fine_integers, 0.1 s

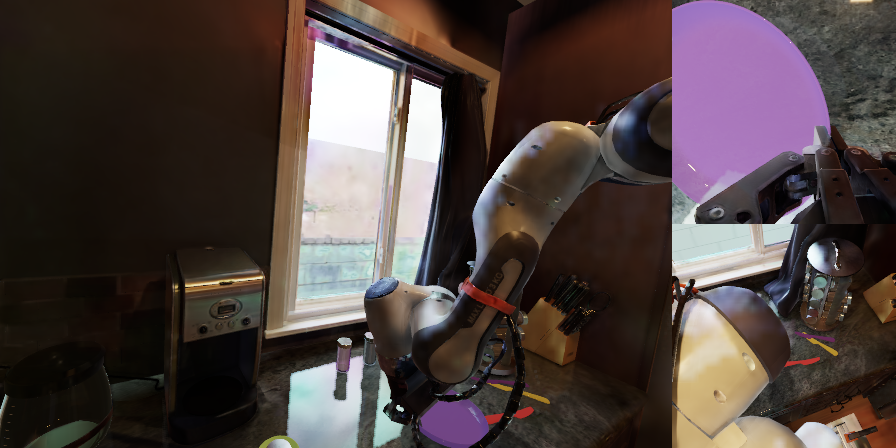R 405 114 47, -5 -37 -93, 2 93 -37, 4. Camera 41 577 528, 86 -51 -10, -50 -86 8
40474,11355,4661,-427,-30361,5871,376

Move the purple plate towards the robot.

38445,11114,3983,-524,-30737,5675,0
